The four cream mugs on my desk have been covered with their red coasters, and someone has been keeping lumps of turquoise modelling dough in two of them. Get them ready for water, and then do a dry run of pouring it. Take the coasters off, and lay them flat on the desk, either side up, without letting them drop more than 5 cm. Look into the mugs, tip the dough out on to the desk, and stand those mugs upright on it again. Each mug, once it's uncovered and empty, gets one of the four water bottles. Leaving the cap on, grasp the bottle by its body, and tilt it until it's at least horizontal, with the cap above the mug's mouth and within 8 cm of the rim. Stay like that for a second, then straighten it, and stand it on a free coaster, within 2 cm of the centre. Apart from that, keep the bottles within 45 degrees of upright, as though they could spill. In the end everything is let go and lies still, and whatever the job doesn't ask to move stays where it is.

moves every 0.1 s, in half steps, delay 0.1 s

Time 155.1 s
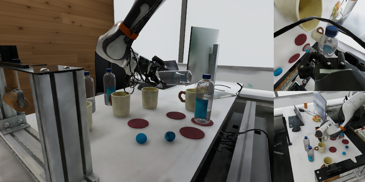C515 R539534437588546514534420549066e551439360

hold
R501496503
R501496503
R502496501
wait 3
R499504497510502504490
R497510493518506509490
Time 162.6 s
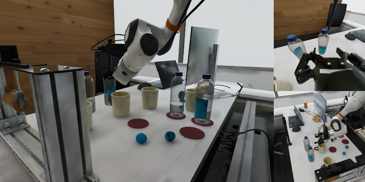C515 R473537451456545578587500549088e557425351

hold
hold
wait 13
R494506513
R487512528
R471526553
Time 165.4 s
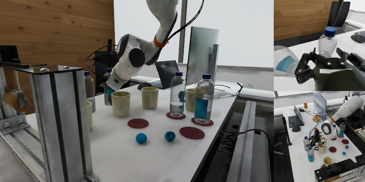C515 R462547469455545577586500550088e549445363

R498508511
R499510509
R500510504
R499506502
hold
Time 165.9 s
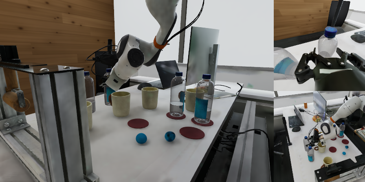C515 R462548470456545578587500549088e549446364

hold
R499496497
hold
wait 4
R501498498500500500460
R501498498500500500460
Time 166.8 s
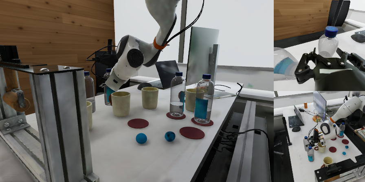C515 R462548470456546577587500549086e549447364

R501498498500500500460
R501498498500500500469
R503498499500500500477
R503498499500500500478
R503498499500500500478
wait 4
R505480496
R508464495503502499490
R526422481506506499490
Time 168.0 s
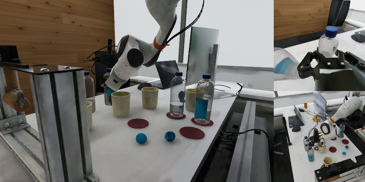C515 R462548470456546577587500549066e550444363

R544384471510510499490
R567356454514516497490
R583342443518518497490
R600346428521524497490
R612358417521528497490
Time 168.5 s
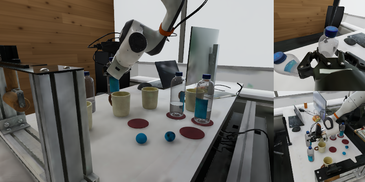C515 R470528465461542582590497544066e555430354

R627384403517536499490
R638404390516542501490
R644436380511550502490
R648460374508554503490
R640496371500556496490
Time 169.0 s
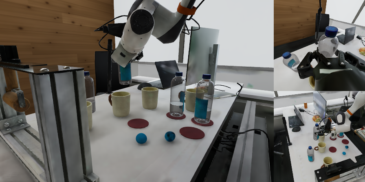C515 R490514448483537591598495520066e566413338

R629522371495558490490
R599558380483552475490
R572584394475546465490
R535608418464534452490
R508626439458528443490
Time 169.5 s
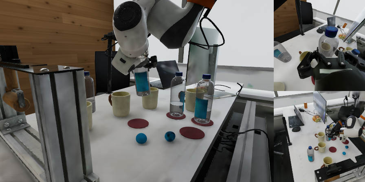C515 R508526424517550585598481492066e567410330

R487628461455518436490
R472624477453512432490
R469596492452502430490
R473570502453496428490
R483522515454488426490
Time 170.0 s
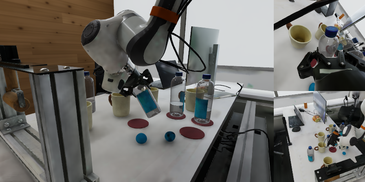C515 R507545415541562567584446498066e555418335

R493486526456480427490
R500454533456476427490
R505438536455474429490
R505434536456474427490
R505440534456476427490
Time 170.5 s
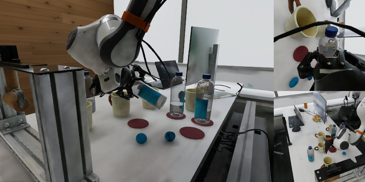C515 R508541420559556558546417533066e548425340

R500454531460480432490
R497468527464484437490
R496482521473490450490
R494490517481496462490
R494494513490500475490
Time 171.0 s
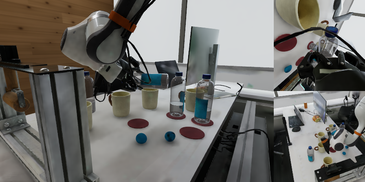C515 R509534424569547555512417555066e545429341

R495492508496502483490
R494490506500504488490
R495488504503504492490
R496488502503504492490
R496490502503504492490
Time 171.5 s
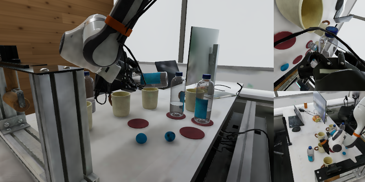C515 R508534425571545555508418557066e543432342

R496494502502504494490
R496498502
hold
hold
hold
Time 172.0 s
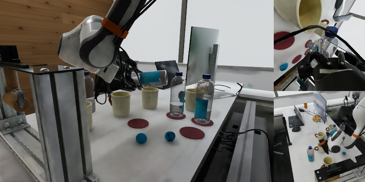C515 R508534425573543554506418557066e542433343

R501496498
R501496498
R503498499
R503498499
R503498499
hold
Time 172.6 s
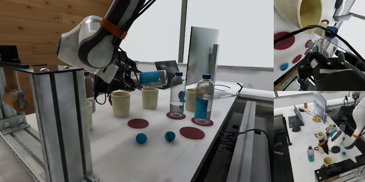C515 R508534425573542554506418557066e541434343

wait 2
R502504494506502509490
R502510489513506517490
R500524481529516537490
R498538473542522553490
R496546469552530564490
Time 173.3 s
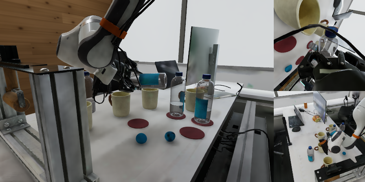C515 R506536424571546554520414547066e541433342

R494550468557534567490
R488550471559536568490
R483548475562538567490
R490540475562540567490
R499530476562542567490
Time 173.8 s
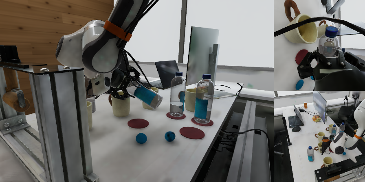C515 R503545419564552557560420506066e542432340

R519512474563540568490
R539494472563538568490
R567468464566536568490
R590446462568532569490
R618436447566528565490
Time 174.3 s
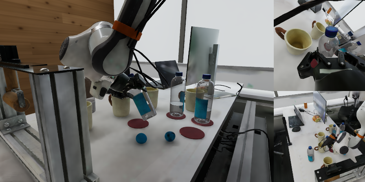C515 R508545416560552561580455460066e546426336

R640434432561524560490
R653446414550520548490
R658458403539516539490
R657476398528510527490
R654486398520506520490
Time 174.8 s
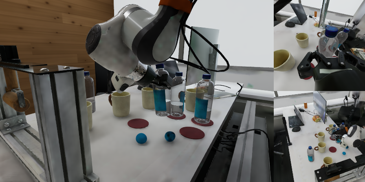C515 R530537404559547566578488439066e560412328

R640498409516504515490
R628506417514502511490
R586524443511498509490
R549542467508496510490
R517550487506494509490
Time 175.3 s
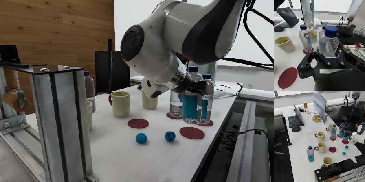C515 R555539389561545565574496433066e571406322

R501556498506494509490
R496550502506494506490
R495546504504494505490
R494534506504496505490
R490524508504496505490
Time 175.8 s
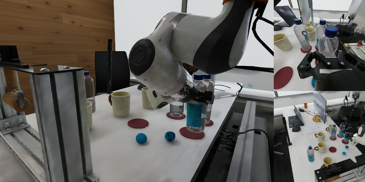C515 R557545387560545566575497434066e568407323

R487516509503496507490
R487514509503496507490
R490512508503496507490
R490512508504496505490
R494512506502496504490
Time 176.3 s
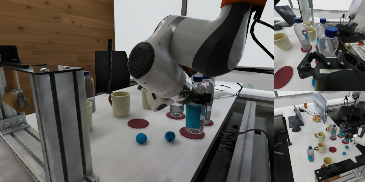C515 R555546388559545567575499434066e566408324

R498510503
R499506502
hold
hold
hold
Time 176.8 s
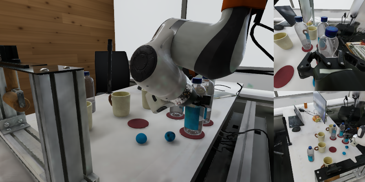C515 R555547388558545568576500435066e565409325

hold
R500498500500500500522
R500498500500500500522
R490490489500500500522
R481482478500502500515
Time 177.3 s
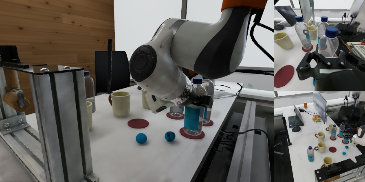C515 R555547388558545568576500435082e566408324

R461462454498508506506
R447444431496518510500
R438430426494532517500
R437422427492542524500
R443424445488560535500
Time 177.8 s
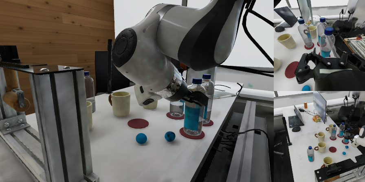C515 R546542381560550563570506429088e568407322

R448428458484574544500
R445432482481588552500
R441436503479598555500
R430442532480606554500
R420448549481610552500
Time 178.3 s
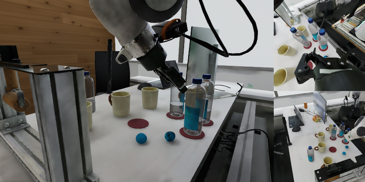C515 R533528378561576522517515403088e576404321

R407456569484614549500
R394464582484616544500
R381474591481618538500
R373482597477618533500
R367490598473616528500
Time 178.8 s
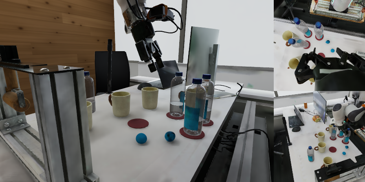C515 R518519395532592479444501417088e574407331

R364494599470616526500
R365502595463614522500
R367504591457614520500
R367518591450612516500
R366528593447610514500
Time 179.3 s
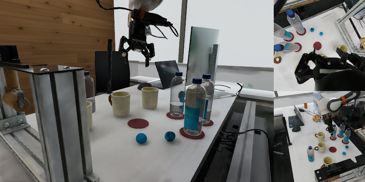C515 R498518413488587453405477481088e566419348

R366544593439606511500
R363554593434604511500
R363562593431602511500
R364568596430600510500
R367570598431596511500
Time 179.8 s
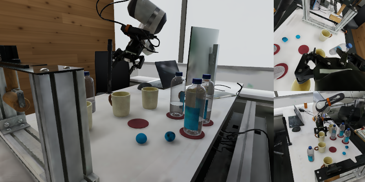C515 R478527431446565447419478555088e562436365

R370570598434592511500
R390556577445572508500
R410542557458554507500
R435520535473532505500
R453504518485518505500
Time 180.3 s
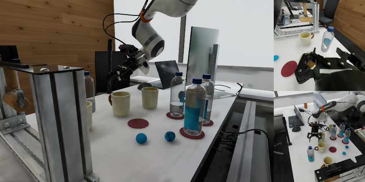C515 R463539445422548459453498588088e560450374

R466494509492508505500
R472492504495506504500
R473496502495504504500
R475498498495504504500
R478502498
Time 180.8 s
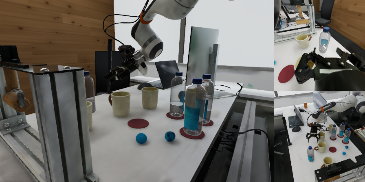C515 R461537446420546461455500590088e560452375

R485506498
R491506499
R496504500
hold
hold
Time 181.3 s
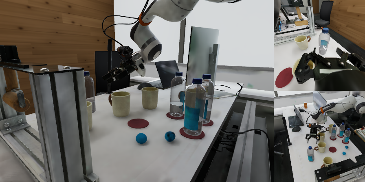C515 R459538446420545461456500590088e559454375

hold
hold
hold
hold
hold
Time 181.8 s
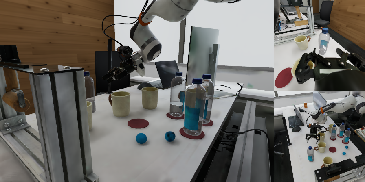C515 R459538446420545461456500590088e559454375

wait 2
R486506491
R472512485
R448528474
R427542466
R411552461
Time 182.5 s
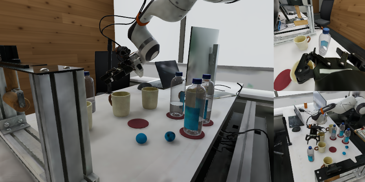C515 R454540443420546461456500590088e556455374

R404556461
R418548469
R432538481
R458522495
R479510508
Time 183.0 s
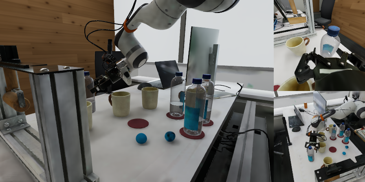C515 R440549435421547460455501589088e550461372

R490502512
R494498513
R498498511
R498498511
R497500508
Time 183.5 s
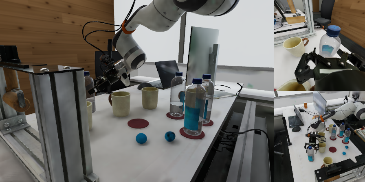C515 R439549436421546461456500590088e550463372

R498500506
hold
hold
hold
R499498497
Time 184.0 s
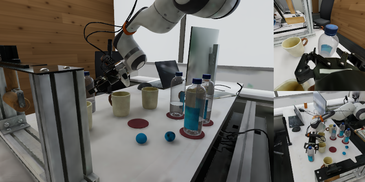C515 R438549437420545461456500590088e550464373

hold
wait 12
R502500497501498498460
R502500497501498498460
R502500497501498498460
R502500497501498498469
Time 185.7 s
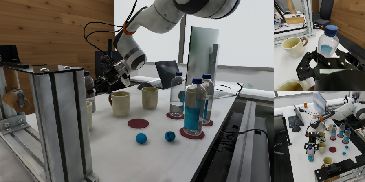C515 R438549437420545461456500590067e550464373

R502500497501500498478
R501500498501500498479
R501500498501500498479
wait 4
R504484498
R506468494498500499490
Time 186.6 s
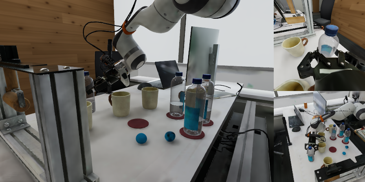C515 R438549436420546461456500590066e550463372

R517428477494496494490
R528392463490494489490
R542362441484490485490
R554346425480486483490
R568350408478484479490
